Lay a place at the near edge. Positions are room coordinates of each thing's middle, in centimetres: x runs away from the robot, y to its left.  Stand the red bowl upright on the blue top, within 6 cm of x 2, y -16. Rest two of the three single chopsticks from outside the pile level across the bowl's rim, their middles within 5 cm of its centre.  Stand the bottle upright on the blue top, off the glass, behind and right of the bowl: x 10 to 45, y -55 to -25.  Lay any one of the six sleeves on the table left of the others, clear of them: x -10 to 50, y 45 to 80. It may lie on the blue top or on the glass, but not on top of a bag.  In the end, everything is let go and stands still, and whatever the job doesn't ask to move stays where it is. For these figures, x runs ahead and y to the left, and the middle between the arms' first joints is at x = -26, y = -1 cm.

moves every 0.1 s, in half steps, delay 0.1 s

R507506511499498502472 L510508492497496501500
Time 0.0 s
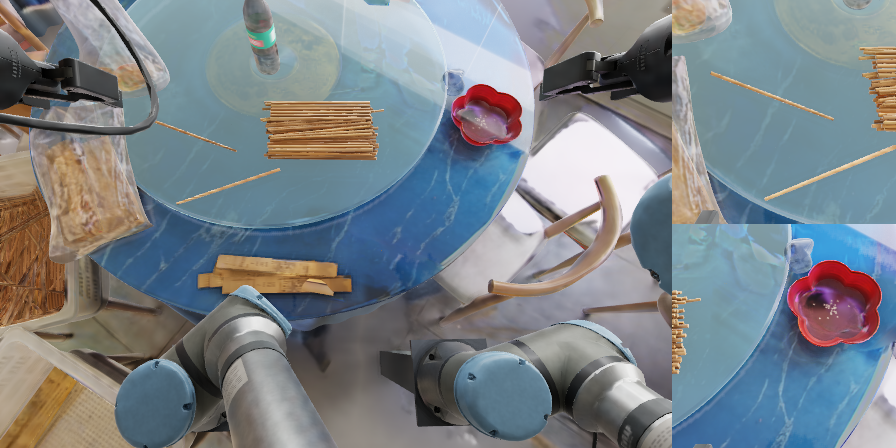C570 R577588326501588547600499501087 L421591325501590544600498501087

R514514520496496502472 L521516485496494500500
R534532548490492505474 L549538462487484499500
R546544567486488508489 L568554445482478499500
R565560593483484513500 L594572426475470499500
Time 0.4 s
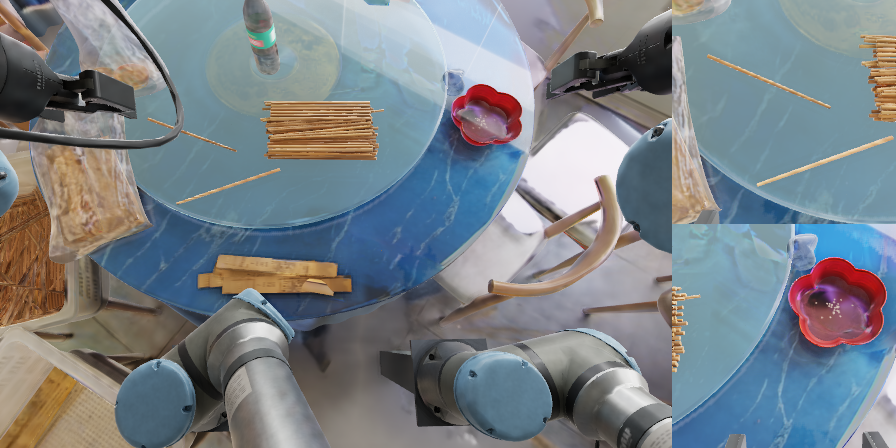C570 R580591331497590543600501504059 L426595320499592540600498507087

R568566600481482512500 L600576420473468498500
R575572608480482514500 L607580415473466495500
R573570607478482513500 L604580416474466493500
R574572605478484513500 L606582417473466491500
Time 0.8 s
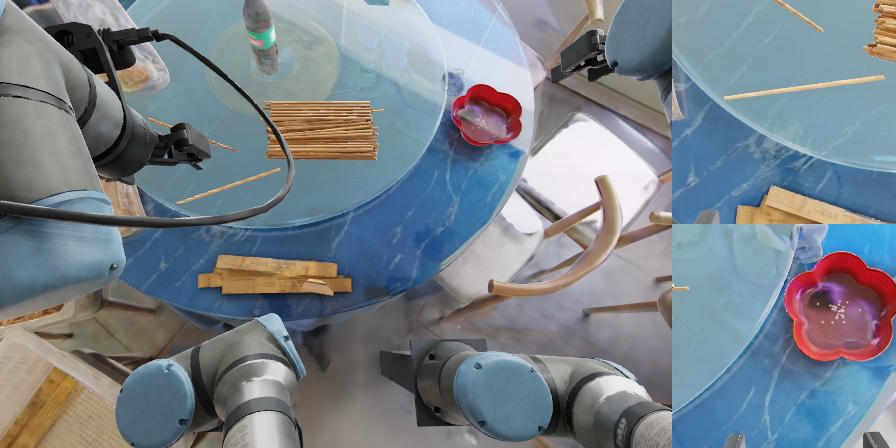C570 R593603350486594531598510514060 L444609306495597523596499528087

R574570605477484512500 L606580417473466491500
R574572605477484512500 L599576422476468490500
R576572606477484512500 L590570428477470491500
R568566597480486509500 L563550449484480492500
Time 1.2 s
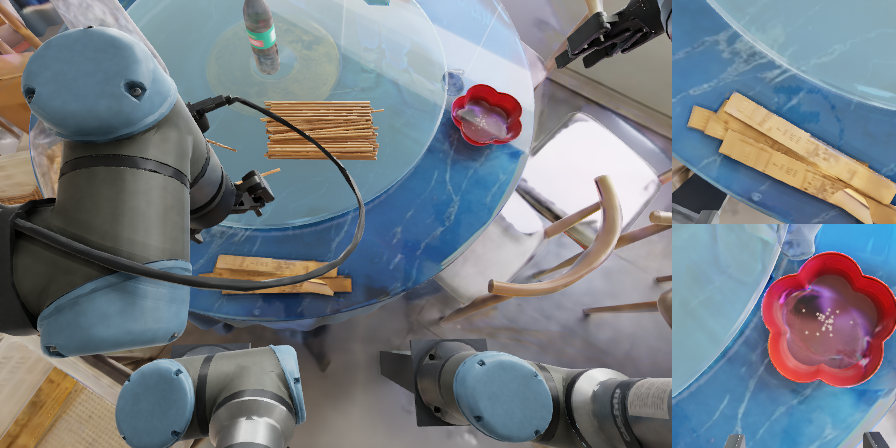C570 R606616369476596515595520522060 L462623291497600507588499547087

R563560589483488509500 L544534466489486496500
R544542562487490506500 L518516485495494497500
R531530542490494505500 L509508493
R513512517
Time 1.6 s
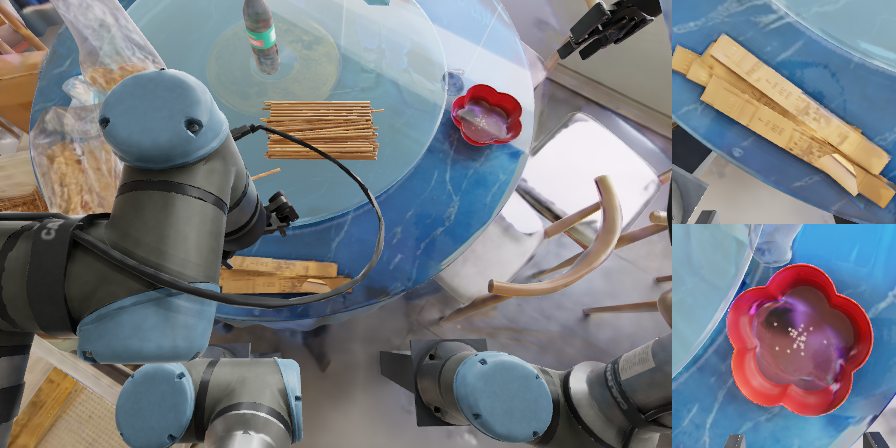C570 R616626383471596503592527527060 L470628286500600500584500554087

R507506509
hold
hold
R504510505499498502472 L510512499500494500460
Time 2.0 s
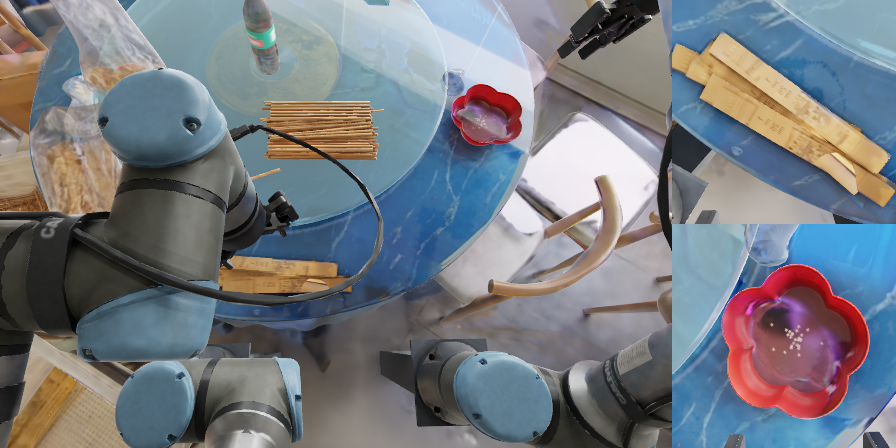C570 R617627385470595501592529527060 L470628286500600500584500554087

R507522511498496503472 L520524498500486500460
R517556526493492508473 L545558495500464500461
R524580538491488511488 L564582494500448500477
R532608552487486513500 L585610491500432500492
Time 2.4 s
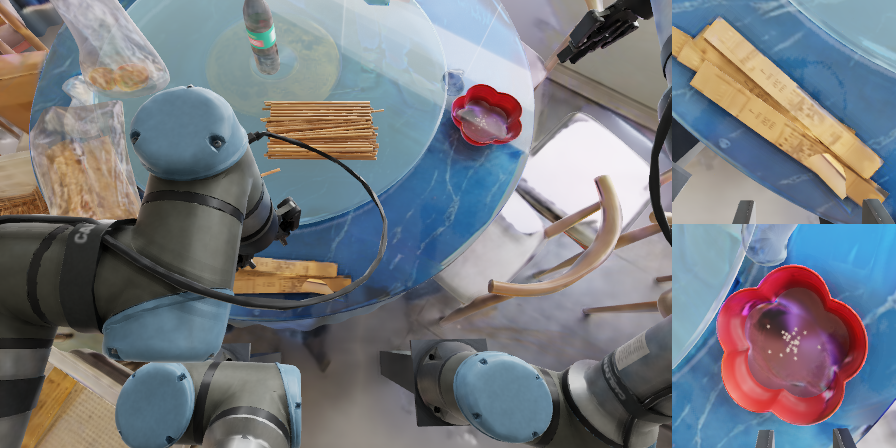C570 R619633388467594498590532529032 L475635285500600500576500565051

R534618556486484515500 L591618492500428500500
R532616555485484514500 L596626488500424500500
R529606548485484514500 L595624490500424500500
R522574534489490510500 L589616488500430500500
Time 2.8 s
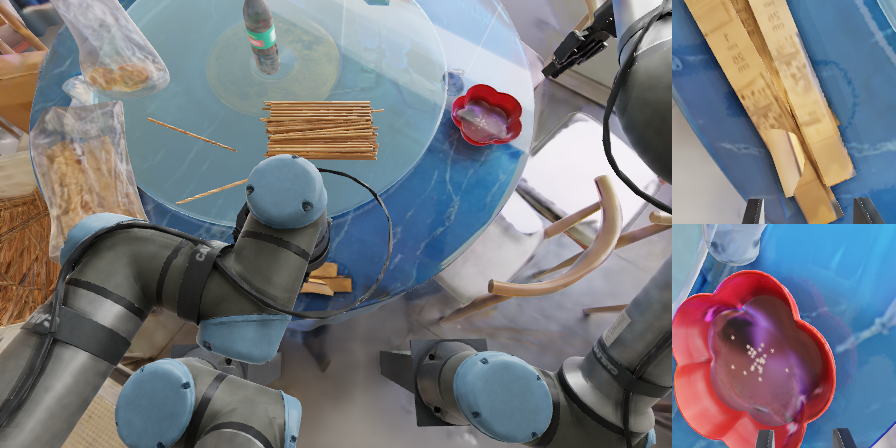C570 R625654397460591486584542534032 L491656284500600500539500592047

R514552523493494508500 L582606491500434500500
R507522509 L558576493500454500500
R502510504 L540552496500468500500
L515522498500488500500
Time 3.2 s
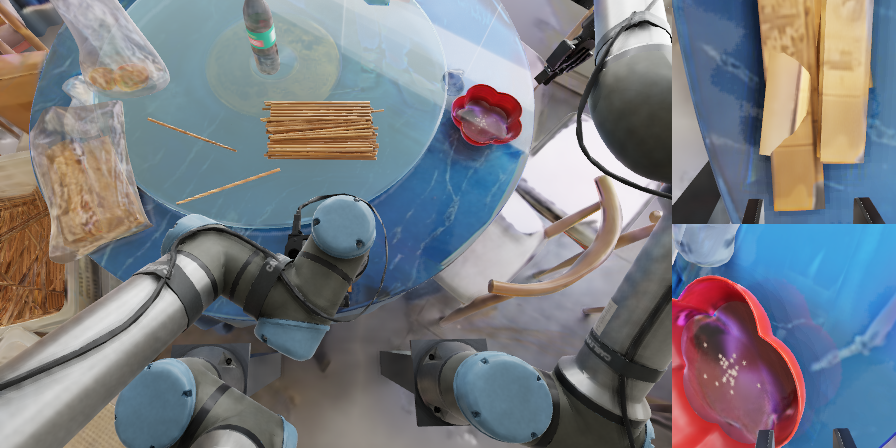C570 R627662401457588481581547536032 L504673282500600500503500600047

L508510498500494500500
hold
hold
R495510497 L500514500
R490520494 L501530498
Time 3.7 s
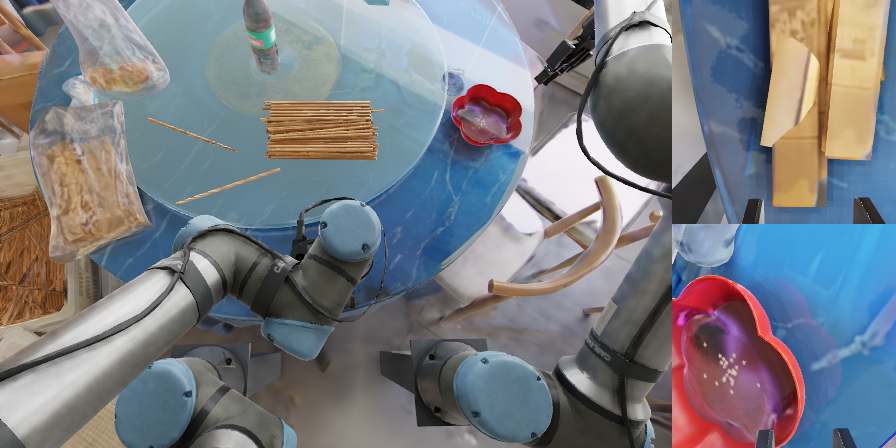C570 R627663401457588481581547536032 L506675282500600500499500600047

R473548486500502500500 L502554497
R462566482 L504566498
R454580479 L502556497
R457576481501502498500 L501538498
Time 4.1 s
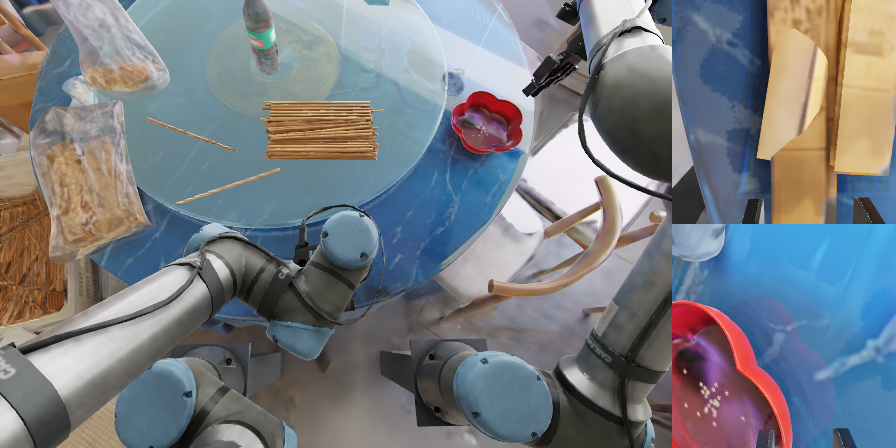C570 R623672398456588481581548535032 L506684282500600500499500600047

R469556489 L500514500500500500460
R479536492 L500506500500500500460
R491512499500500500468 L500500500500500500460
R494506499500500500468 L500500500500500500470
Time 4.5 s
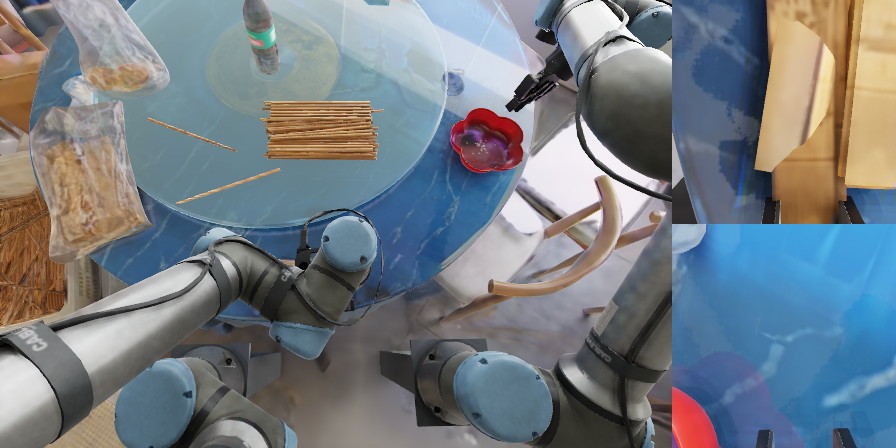C570 R618682396457588482581547534031 L506688282500600500499500600030

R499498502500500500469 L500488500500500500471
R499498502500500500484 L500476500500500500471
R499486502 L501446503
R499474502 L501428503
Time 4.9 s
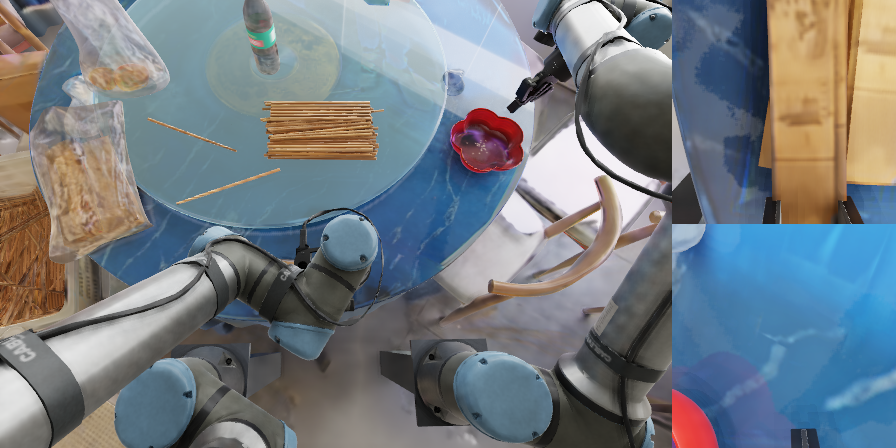C570 R617682396457588482581547534000 L506685281500600500499500600030

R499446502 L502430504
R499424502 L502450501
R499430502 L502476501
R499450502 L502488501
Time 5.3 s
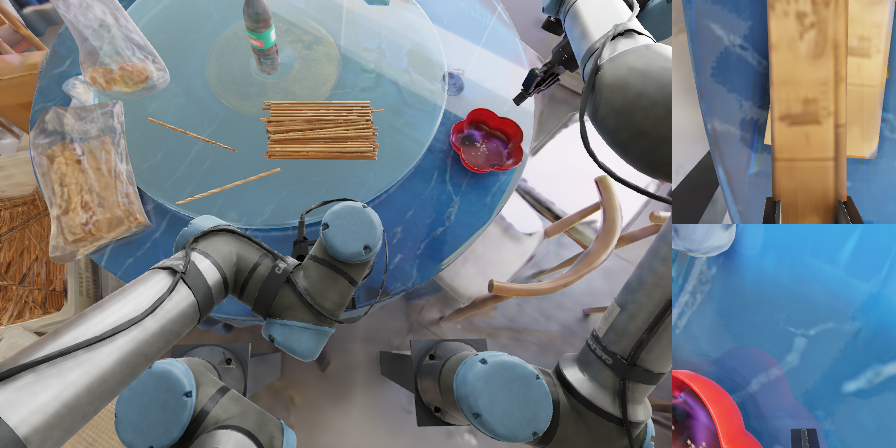C570 R617673396457588481581547534000 L506675281500600500499500600030

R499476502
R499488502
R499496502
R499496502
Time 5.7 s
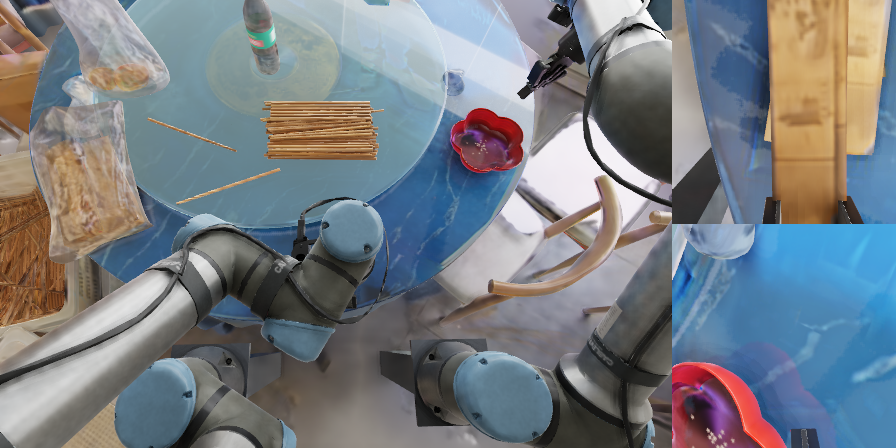C570 R617669396457588481581547534000 L506674282500600500499500600030

R499496502
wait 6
R505496484500500500532 L491494511
R510490471500500500532 L481486519
R525480438500500500531 L457464549
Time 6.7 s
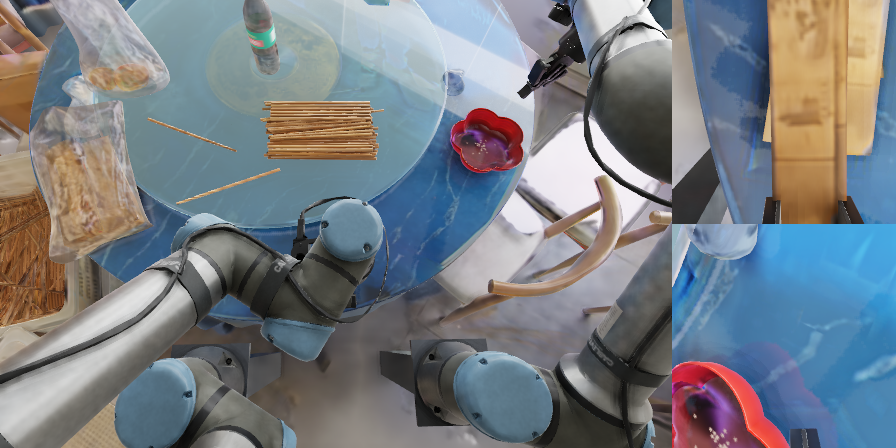C570 R617668395457588482581547534007 L506673282500600500499500600030

R537472419500498500519 L441450567500502500490
R533474422500498500507 L421434592
R524482444 L413432597500504500490
R511494474 L403440607500504500490
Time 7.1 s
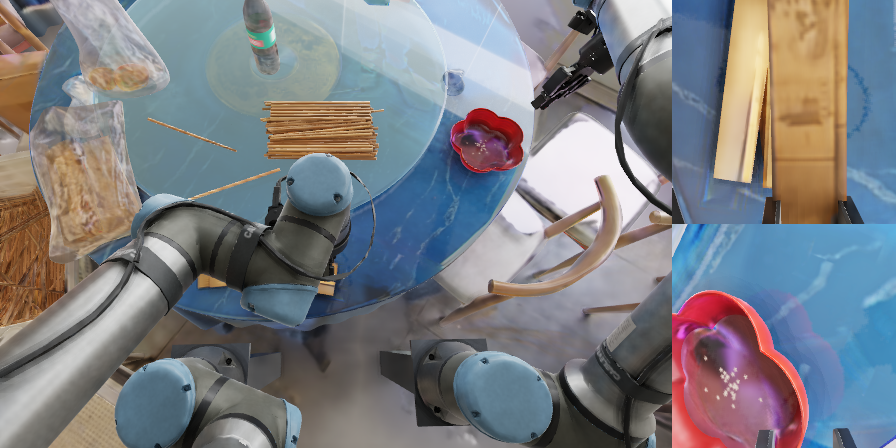C570 R622663383457588481581547535032 L495664295500600500500500600030

R507498488 L401454611500506500490
L398476616
L398488616500504500490
R501504498 L396498615500504500490
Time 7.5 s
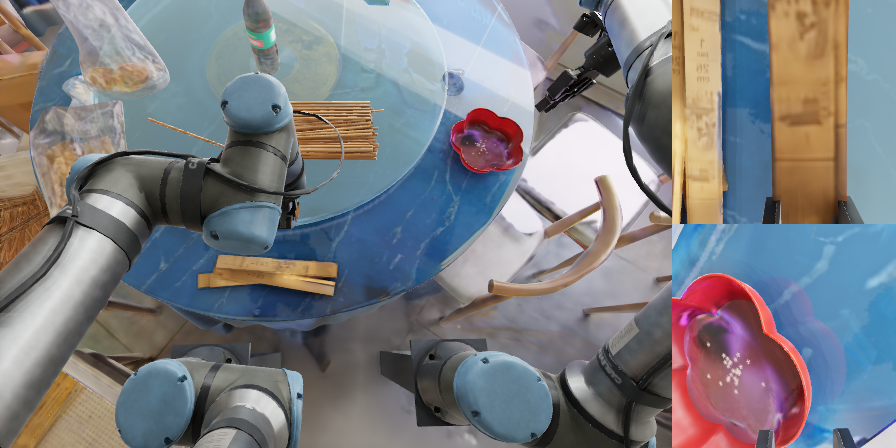C570 R623662381457588481581547535032 L477656315500600500503500600030

R501504498 L395500616500506500490
L395502616
L394502618499506502490
L395500616
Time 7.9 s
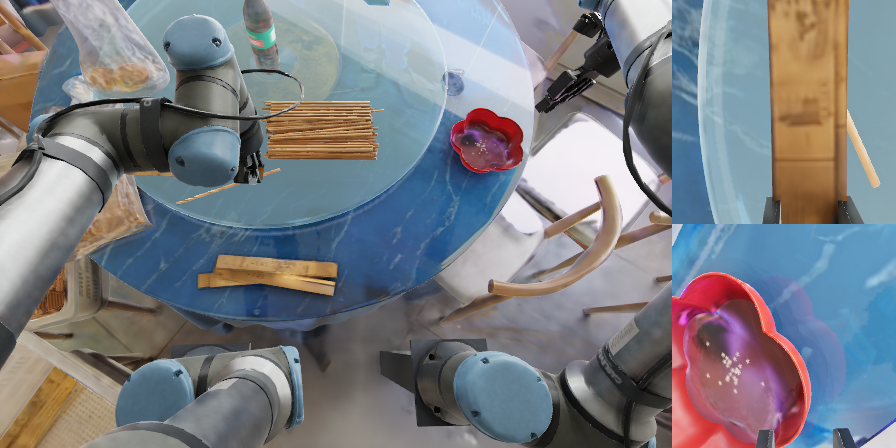C570 R623663380457588481581547535032 L458656336500600500506500600030

L395502616497506501490
L396502615
L396504615496504500490
L394502614496504502490
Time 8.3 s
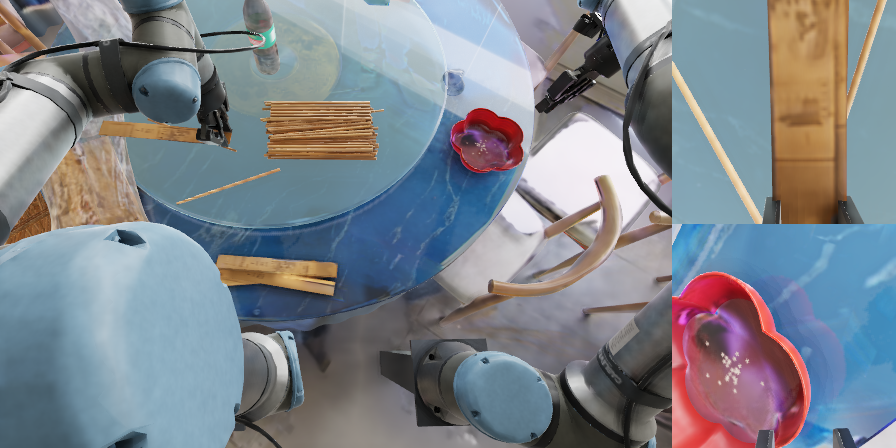C570 R623663380457588481581547535032 L439656358500600499509501600030

L394504614495506501490
L394506614496504502490
L396508615496504500490
L418552590
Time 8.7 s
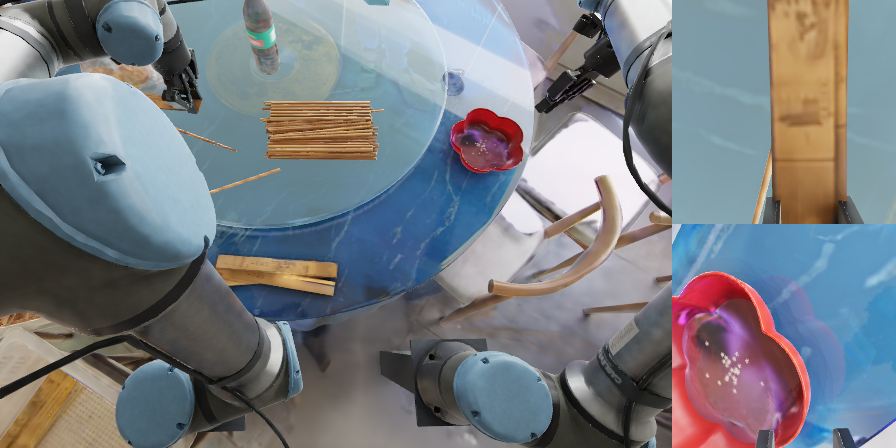C570 R623663380457588481581547535032 L421656379499600497512503599030

L439596566497502501490
L472620527
L487610511
L497576498
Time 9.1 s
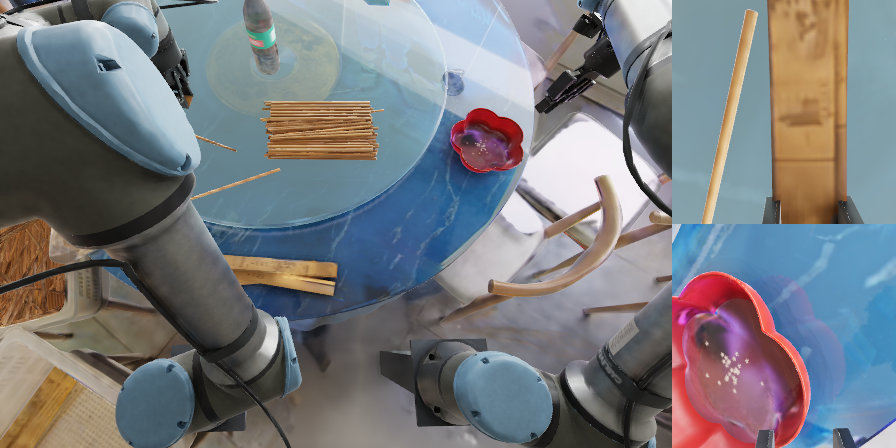C570 R623663380457588481581547535032 L411671390498600496513504599030

L498554496
L499524497
L499514497
L498504499
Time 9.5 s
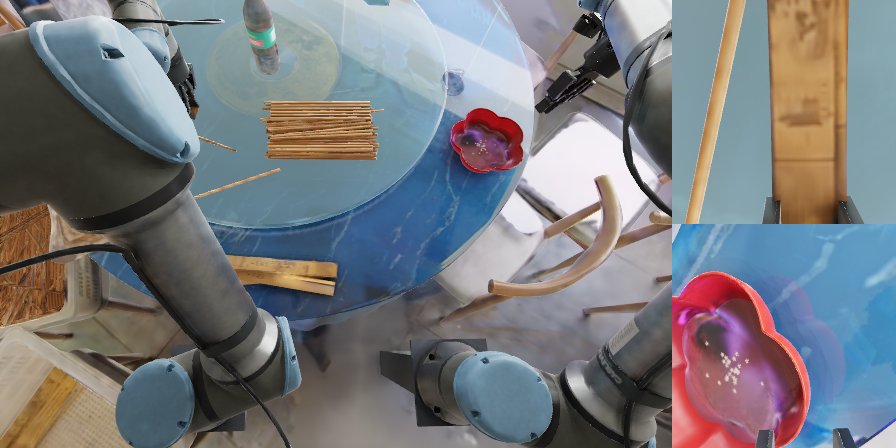C570 R623663380457588481581547535032 L411679390498600496513504599030

L498504499
L498504499
hold
hold
hold
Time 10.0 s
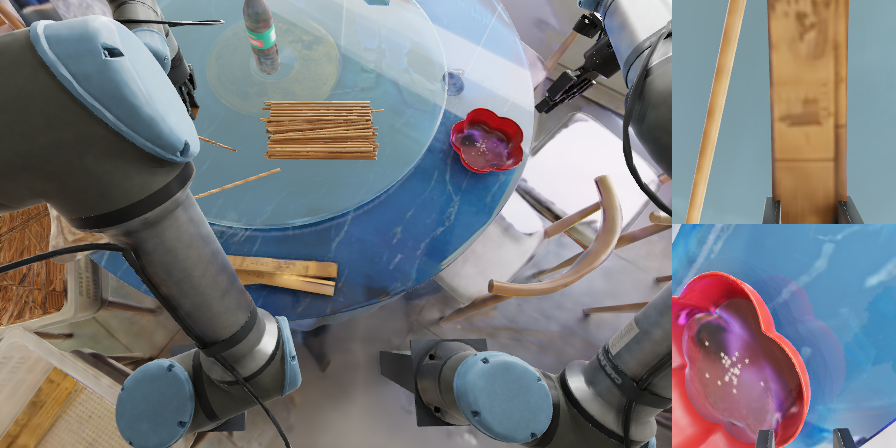C570 R623663380457588481581547535032 L411680390498600495513505599030

hold
R497510498 L500500500500500500516
R490520497 L500500500500500500516
R475548492 L501484498500500500516
R462568489 L501466498500500500509
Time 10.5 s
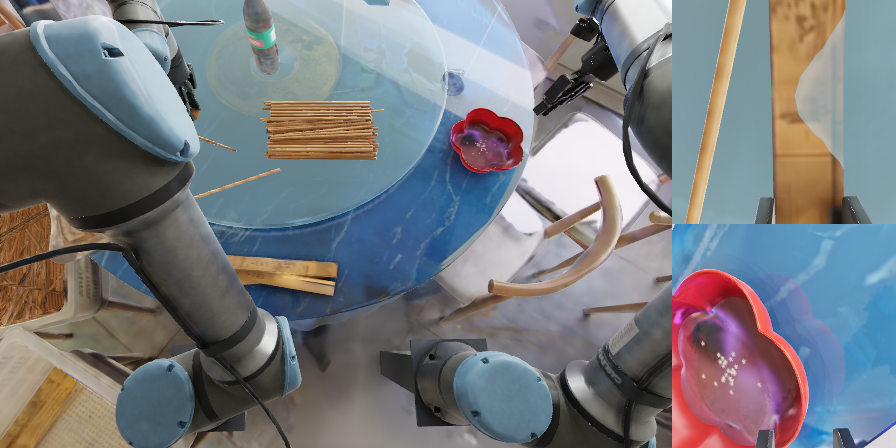C570 R623666380457588481581547535032 L411680390498600495513505599041

R455580485 L501420498
R459576487 L501386498
R468554490 L516382454502488501478
R478536494 L532404412503476499478
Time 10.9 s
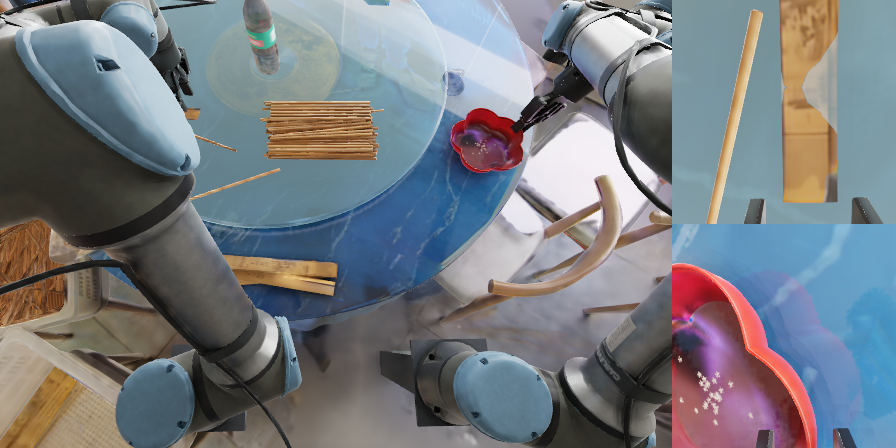C570 R616679377457588481581547535032 L411666388498600495512505599045

R490514497500500500468 L550446367503464499479
R494506499500500500468 L553472357504462498494
R497500501500500500469 L557492347504460500500
R497500501500500500484 L556490349505460499500
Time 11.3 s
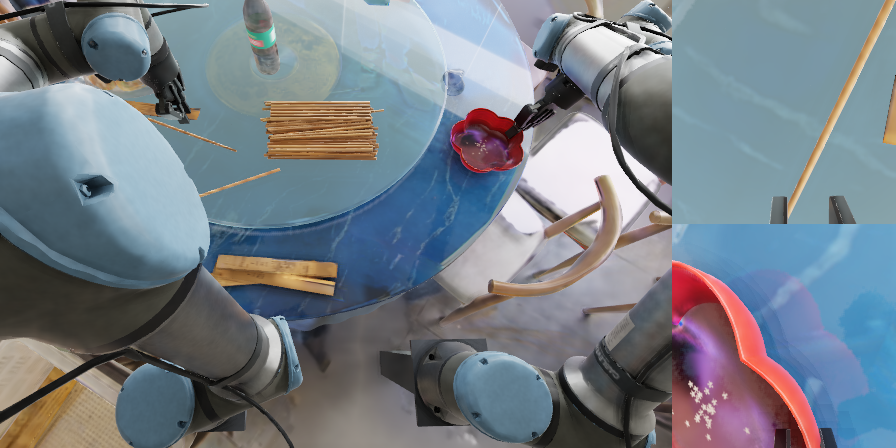C570 R614683376457588481581547535011 L419657366500600497491503600023

R499488502500500500493 L552492359504462500500
R499474502500500500493 L549492368504466500500
R499446502500500500493 L535494407502476501500
R499424502 L523494435503484499500
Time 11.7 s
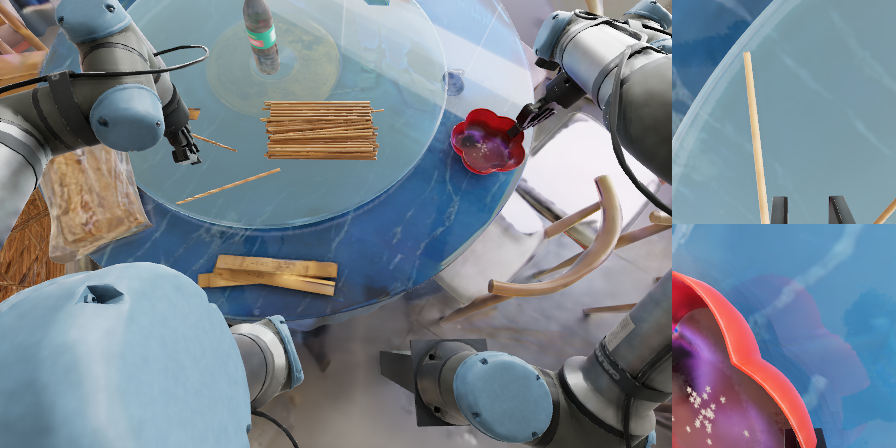C570 R614680376457588481581547535006 L428656341500600499469501595023

R499428502 L509498473501492498500
R499446502 L506500487
R501472503
R500486504
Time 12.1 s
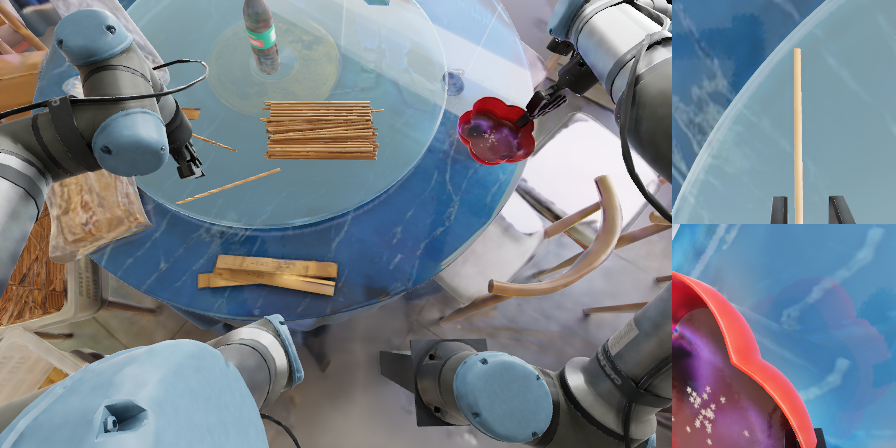C570 R614670376457588481581547535006 L430655335500600500464500593023

R499494502
R499496502
R499496502
R499496502
R499496502
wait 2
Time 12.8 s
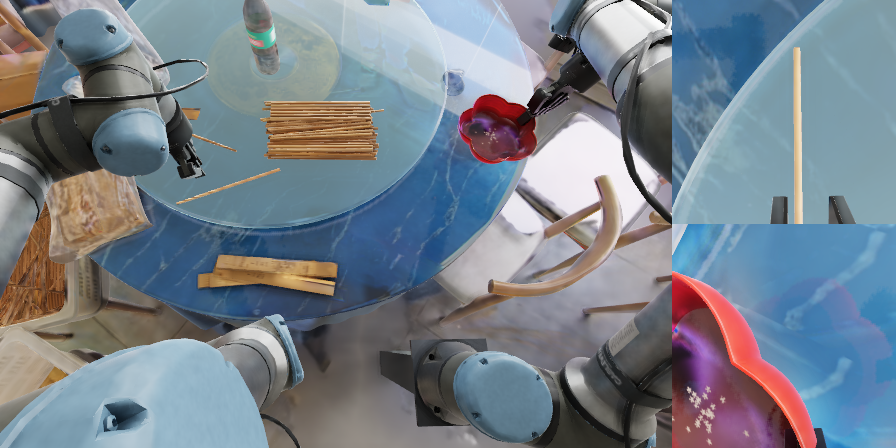C570 R614669376457588481581547535006 L430655335500600500464500593023

hold
R488500488 L508514502
R478500478 L514528504
R447500445500498500494 L534570509
R425498422 L549602511
R400498395500496500494 L545616511
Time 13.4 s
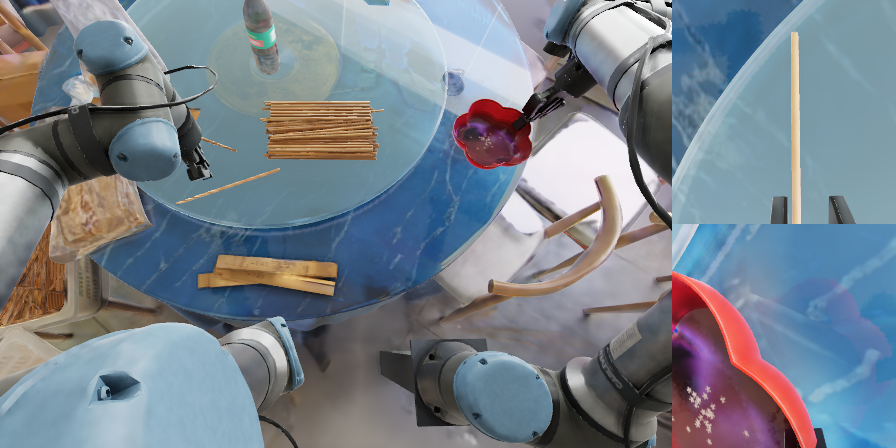C570 R608669371457588481581547535006 L434662337500600501464500593023

R393496391500494500494 L527606505
R388498384500494500494 L510574499
R389496386500494500494 L505548496
R390498385 L502520497499502502477
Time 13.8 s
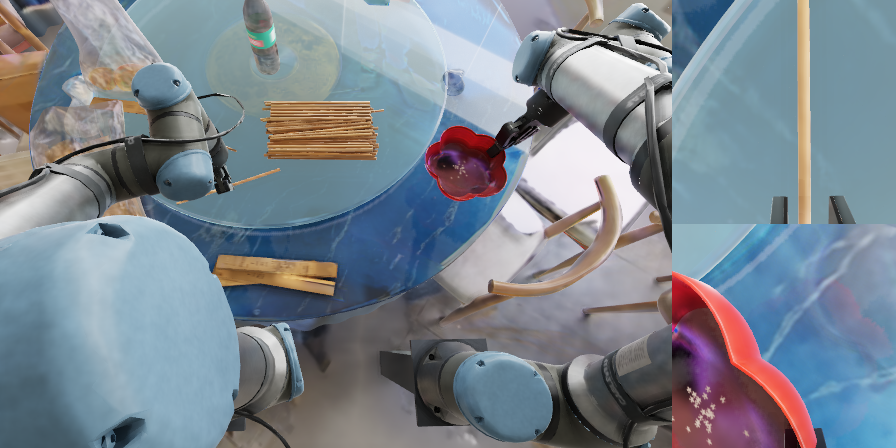C570 R589668351458588480580547538006 L439679339500600500464500593023

R387498385500494500494 L500510496499502502477
R388498384 L500504496499502502478
R388498384500494500494 L499502497498500499493
R393508387500496500494 L499490497498500499493
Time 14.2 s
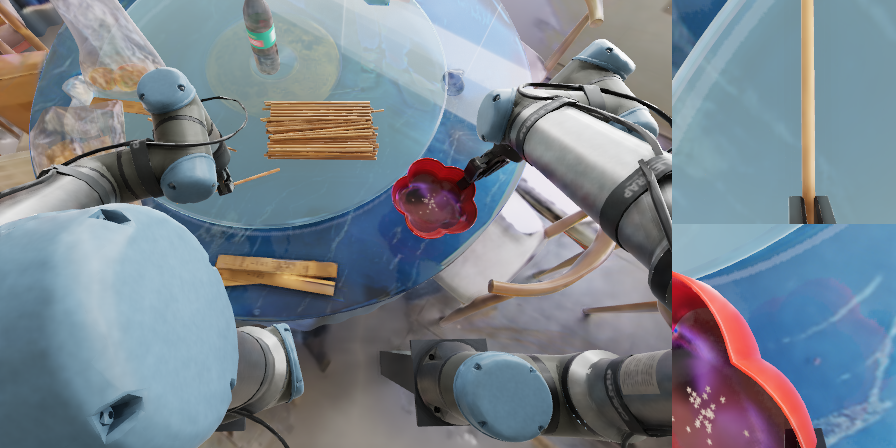C570 R568667330459588478579547540006 L439680338500600500465499594007

R394520389499494502494 L499478497498500499493
R431556428 L498448499
R467584466 L500428500
R498580496 L499432502
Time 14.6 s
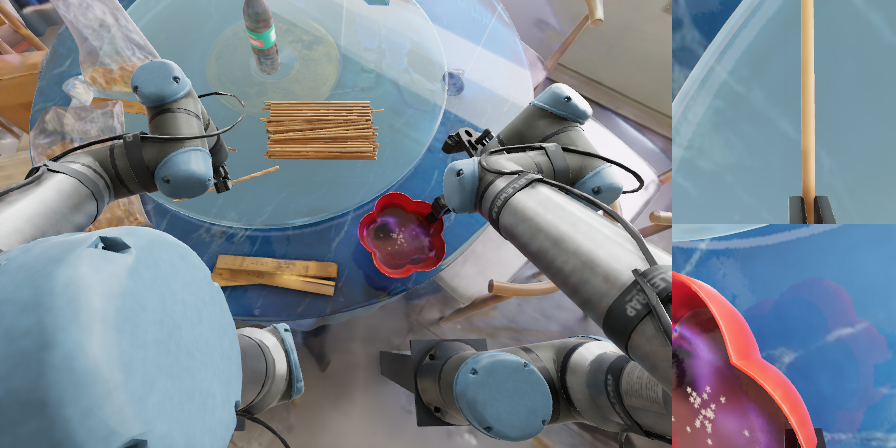C570 R552673313459588477577547543006 L439675338500600499465501594007

R499554495 L500452500
R499522497 L500478500
R500512496 L500490500
hold
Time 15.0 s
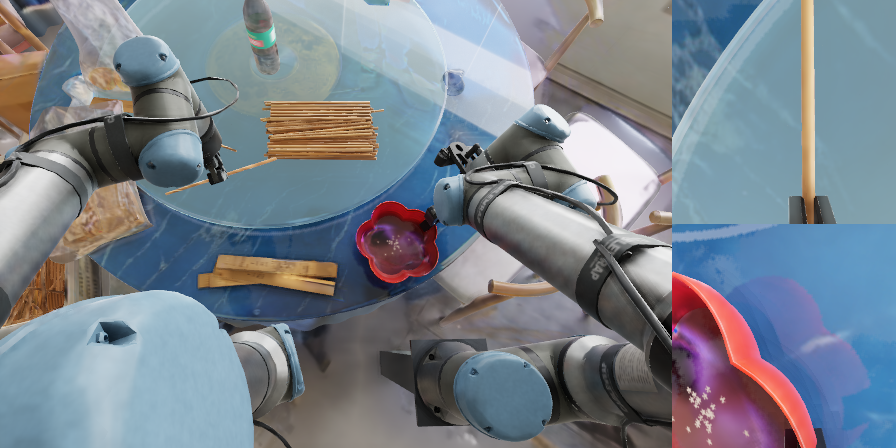C570 R552682313459588477577547543006 L439667338500600500465500594007

hold
R501502498500500500522
R501502498500500500522
R508486502500500500522
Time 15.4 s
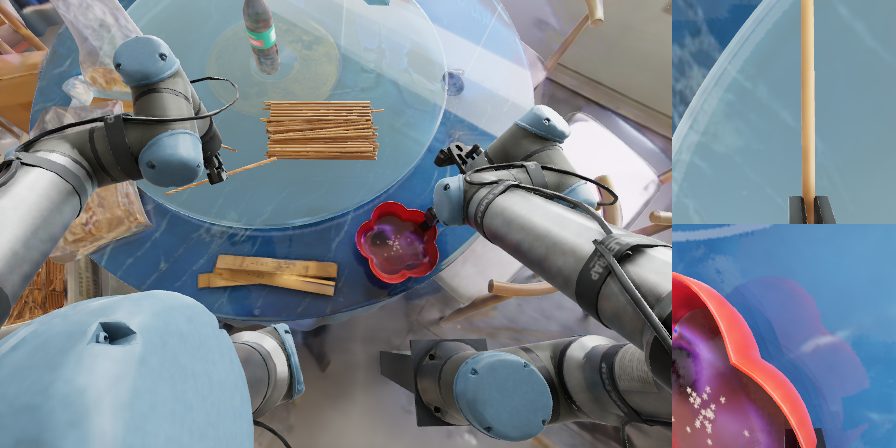C570 R552682313459588477577547543011 L439667338500600500465500594007

R515472507500500500511
R525430524503500499540
R530402539505498499540
R493390573516494500540
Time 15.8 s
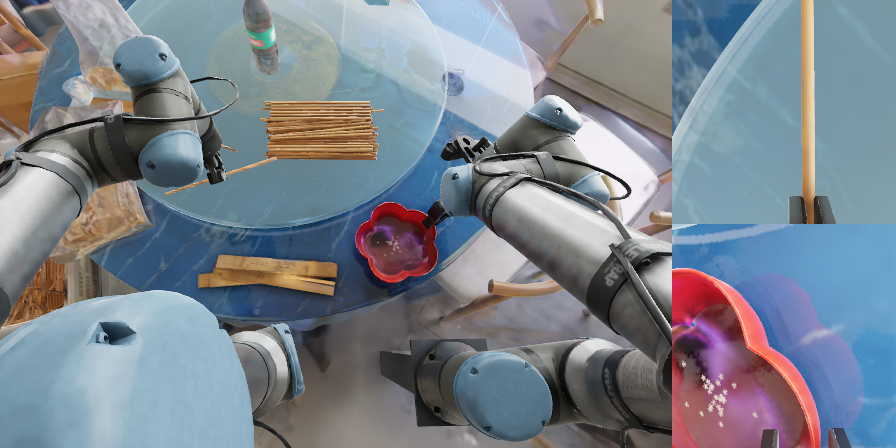C570 R555674315459588477577547543032 L439667338500600500465500594007

R454404596525490501540
R416420613533486503540
R409424616536486503528
R403432614535488505516
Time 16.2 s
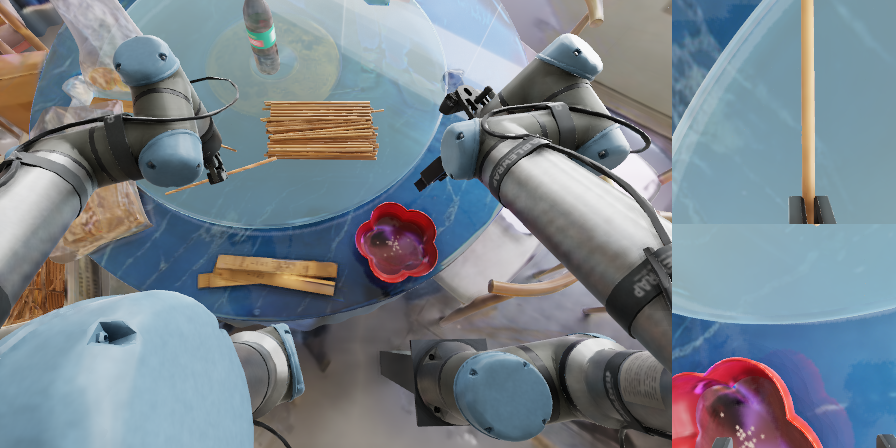C570 R547657332459590489574540554077 L439667338500600500465500594007

R402432616535490505505
R401438618534490506500
R402440621535488507500
R400450620534490509500
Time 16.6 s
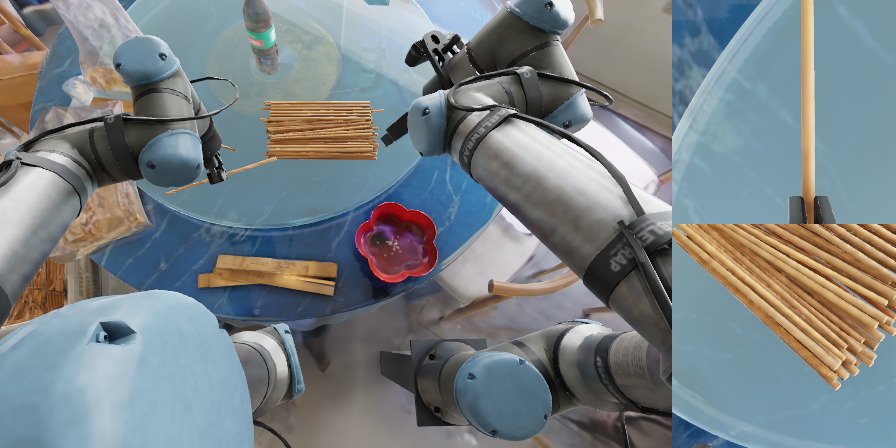C570 R529645353456589506568529567087 L439667338500600500465500594007

R399454621536490510500
R395466624535492512500
R394470625535492512500
R394478625533494515500
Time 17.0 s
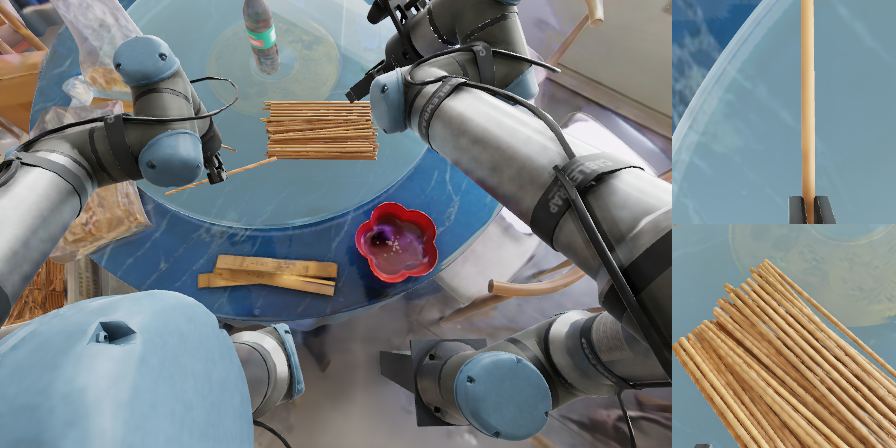C570 R510638375449583522562517576087 L439667338500600500465500594007

R394480625533494515500
R394482625532496517500
R392480624532496517500
R401482618529496518500
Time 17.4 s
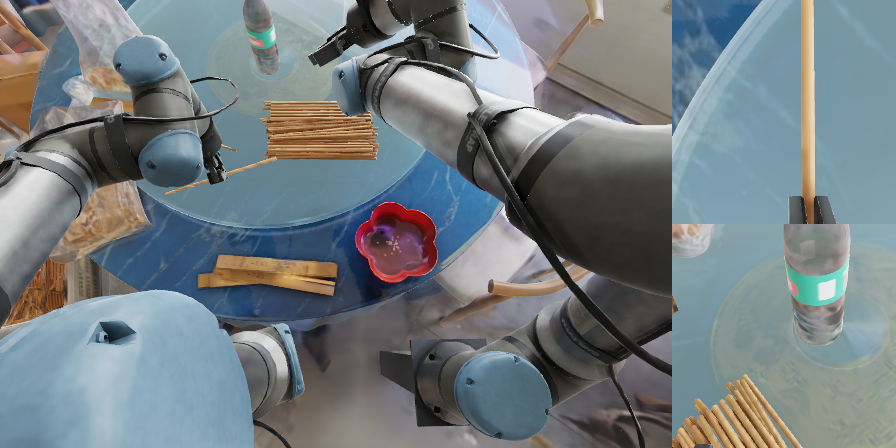C570 R491634398440571537558507581087 L439667338500600500465500594007

R408484610526496518500
R432490578518498513500
R452494553511500509500
R479498523
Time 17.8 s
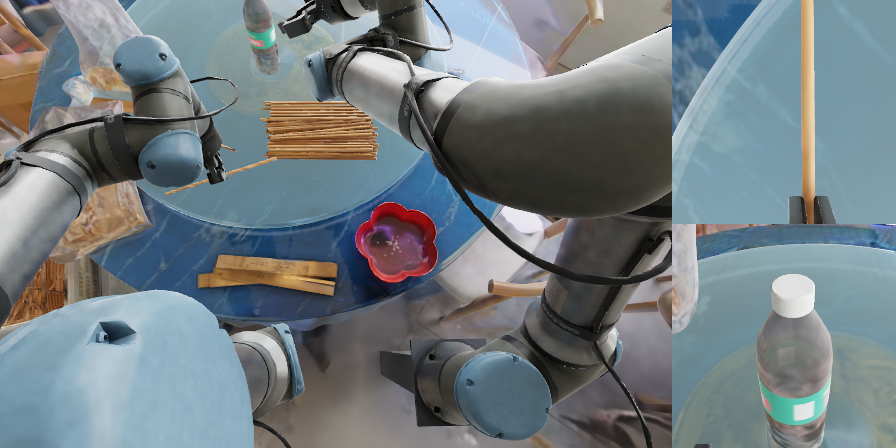C570 R476631416433559545556501583087 L439667338500600500465500594007

R491498511
hold
hold
R489510507
R477520512
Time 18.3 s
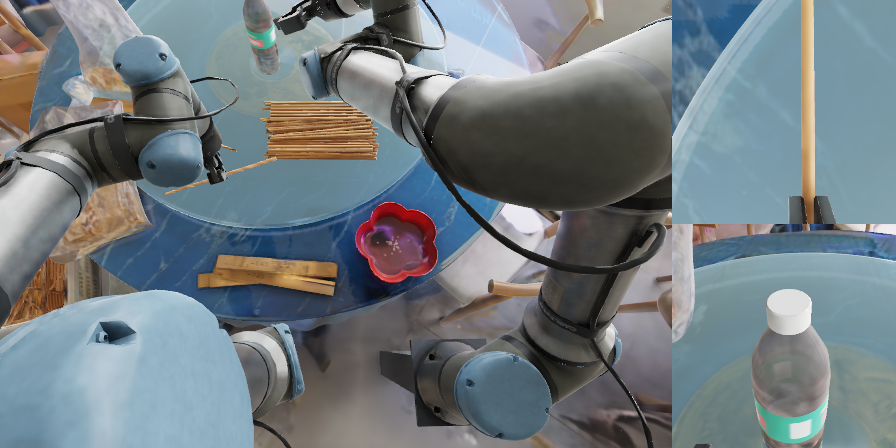C570 R474631418433558546556500583087 L439667338500600500465500594007

R447546529
R427566540
R411578554
R412576557
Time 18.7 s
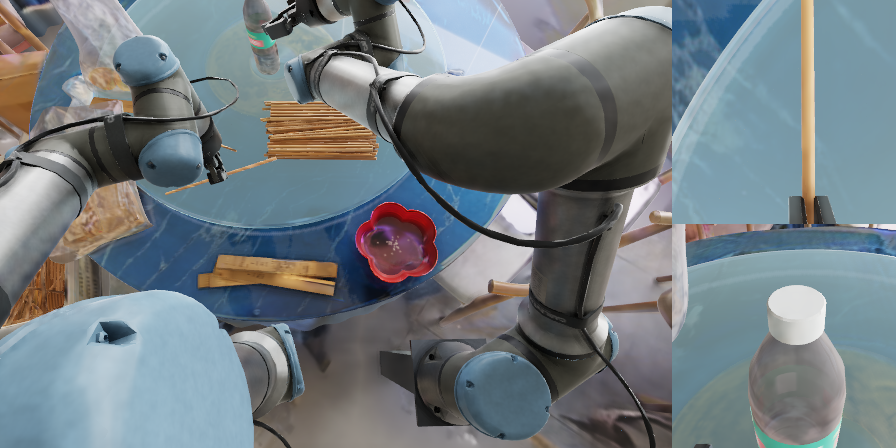C570 R464640423432558546556500583087 L439667338500600500465500594007

R434556544
R455540529
R481516512500500500460
R491506507500500500460
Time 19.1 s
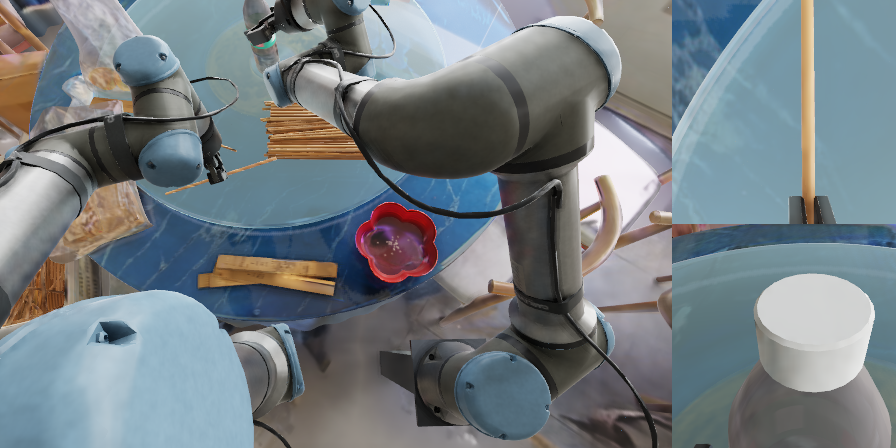C570 R453649430433558546556500583087 L439667338500600500465500594007

R499500502500500500460
R502500501500500500460
R502488501500500500460
R502476501500500500460
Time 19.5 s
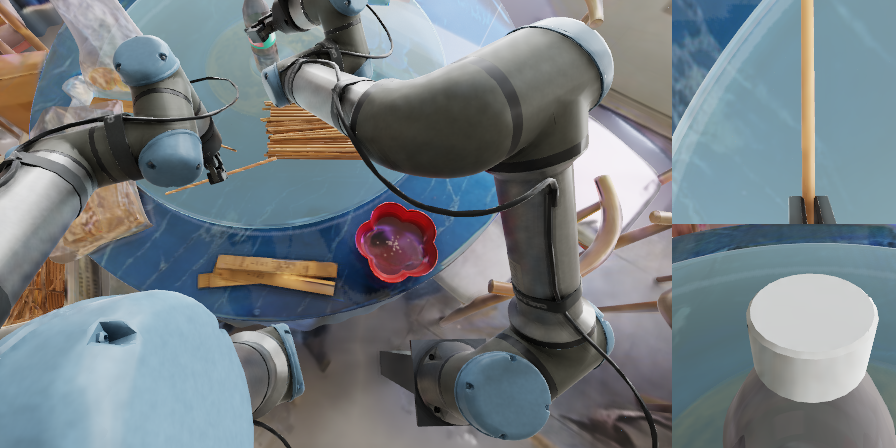C570 R453649431432558546556500583060 L439667338500600500465500594007

R500446500500500500460
R499420502
R499424502
R499444502
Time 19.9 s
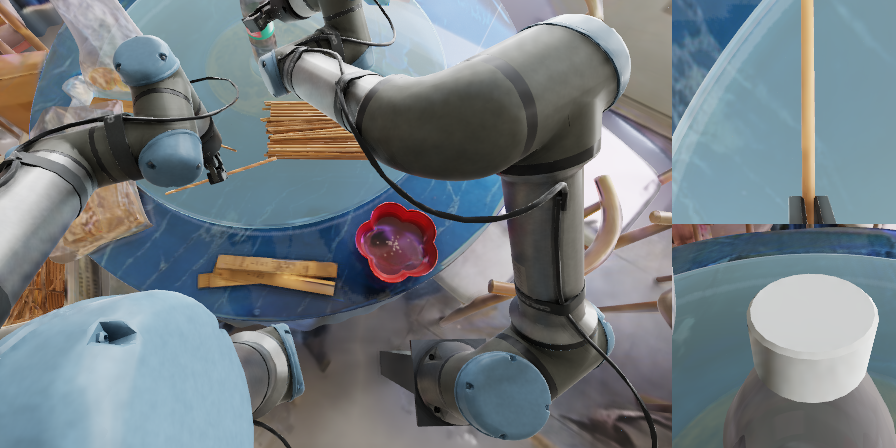C570 R453641431433558546556500583060 L439667338500600500465500594007

R500472500
R500482500
R500492500
R500492500
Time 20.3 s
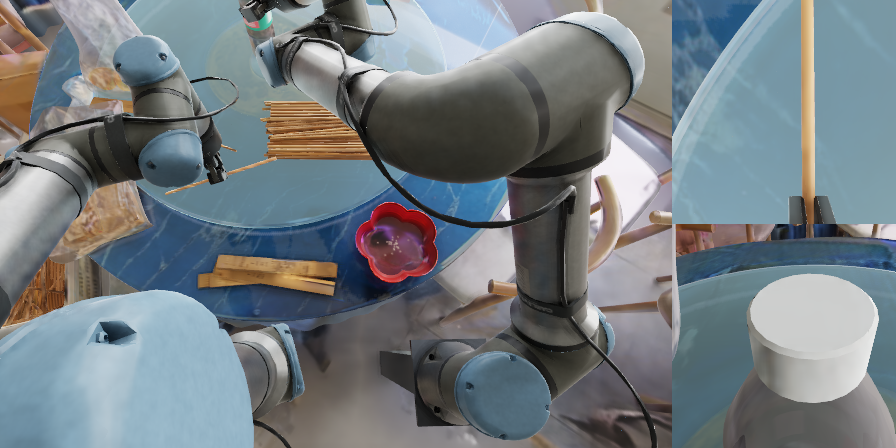C570 R453637431433558546556500583060 L439667338500600500465500594007

R500494500
R500494500
R500494500
R500496500
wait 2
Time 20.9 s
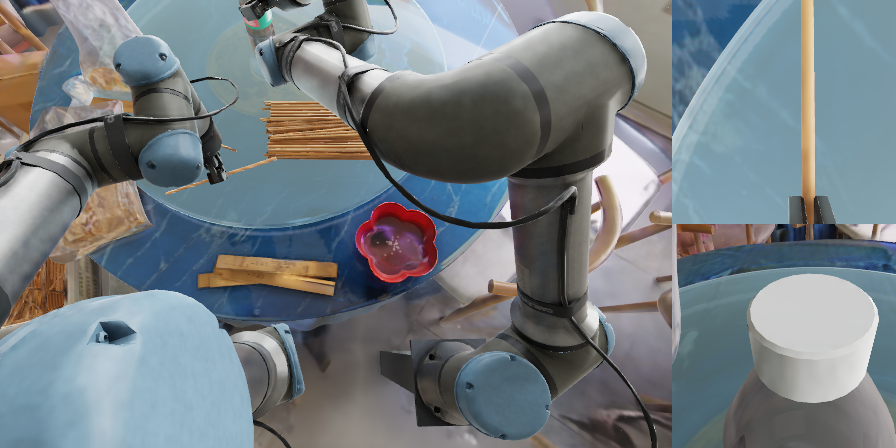C570 R453636431433558546556500583060 L439667338500600500465500594007

hold
R516500496
R530500493500504500490
R574500482500508500490 L515498495
R605500472500512500490 L529498487500502500493
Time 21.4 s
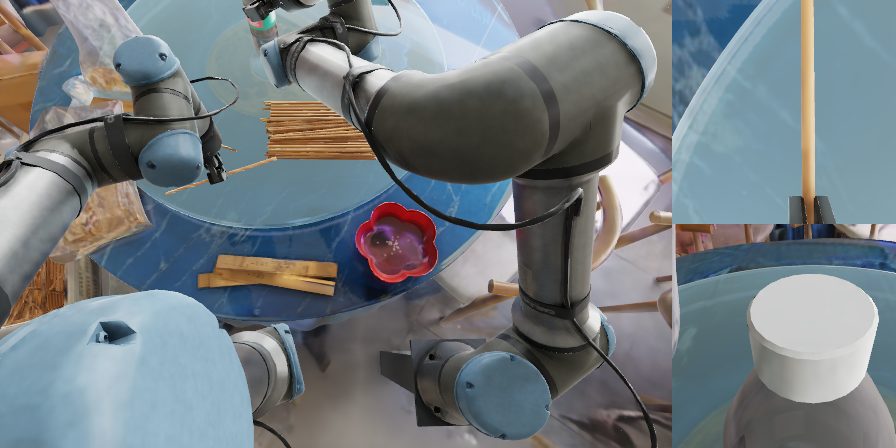C570 R456636430433558547557500582060 L439667338500600500465500594007

R641500464500516500490 L570496470500506500493
R648498460500516500490 L599496457500510500493
R655498460500518500490 L631494446500514500493
R655498460500516500490 L638494441500516500493
